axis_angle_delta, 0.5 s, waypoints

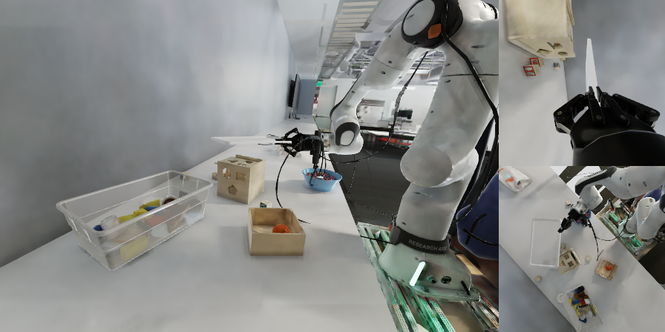R 455 -315 200, 99 11 -5, 5 -4 100, 13. Camera 328 621 358, 25 -93 -29, -96 -28 6

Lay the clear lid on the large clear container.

position: 8.4 19.2 3.1; rotation: 0.06 0.01 1.00 14.7; gripper: 0.0
